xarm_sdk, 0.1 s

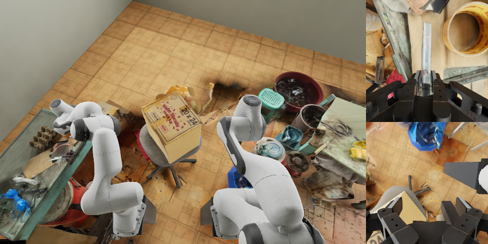R 322 -276 428, -4 -1 -100, -100 -3 4, 85. L 522 743 61, 0 0 -100, 62 79 0, 17. Camera -116 -4 1388, 48 -1 -88, 3 -100 2
right.set_servo_cartesian([321.6, -276.5, 428.1, 177.9, -0.7, -88.4])
right.set_gripper_position(850)
left.set_servo_cartesian([521.7, 743.4, 60.5, -179.9, -0.1, 141.9])
left.set_gripper_position(171)

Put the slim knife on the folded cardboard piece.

right.set_servo_cartesian([321.5, -276.5, 428.1, 177.9, -0.7, -88.4])
left.set_servo_cartesian([522.3, 753.4, 58.2, -179.8, 0.1, 143.7])
left.set_gripper_position(0)
